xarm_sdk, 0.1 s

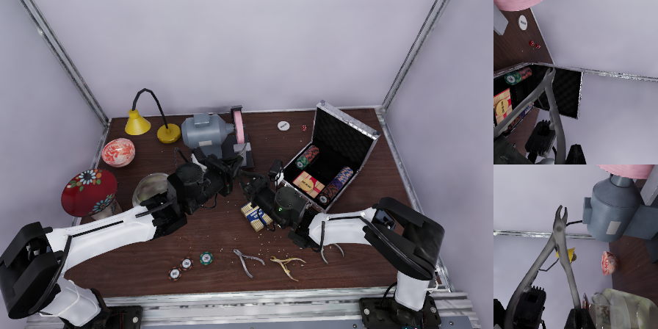R 337 19 203, 76 65 1, 6 -5 -100, 6. L 340 20 267, 75 -64 -16, 17 -5 98, 0. Camera -90 -2 882, 56 0 -83, -3 -100 -2
right.set_servo_cartesian([336.7, 18.9, 202.6, -89.3, -4.1, -49.7])
right.set_gripper_position(55)
left.set_servo_cartesian([340.1, 20.4, 267.4, 99.3, 3.9, 49.9])
left.set_gripper_position(0)

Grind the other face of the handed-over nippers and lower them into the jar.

right.set_servo_cartesian([336.6, 19.0, 202.6, -89.3, -4.2, -49.6])
right.set_gripper_position(0)
left.set_servo_cartesian([340.8, 22.1, 266.5, 99.4, 3.8, 50.6])
